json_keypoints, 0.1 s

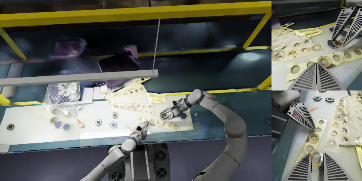R 512 -196 46, -5 58 -82, 100 8 0, 33. L 484 -77 19, 67 -47 -57, -57 -82 0, 0. Camera 36 36 1301, 49 -3 -87, -7 -100 0
{"right": {"points": [517.6, -264.6, 143.7, 485.5, -197.5, 45.8, 538.3, -193.5, 45.6]}, "left": {"points": [403.5, -20.1, 88.0, 478.3, -84.9, 19.4, 489.8, -68.6, 19.3]}}

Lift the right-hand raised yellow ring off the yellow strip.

{"right": {"points": [513.7, -275.4, 144.7, 496.3, -204.2, 46.6, 544.6, -208.6, 46.9]}, "left": {"points": [403.5, -20.0, 88.0, 478.3, -84.8, 19.4, 489.8, -68.4, 19.3]}}
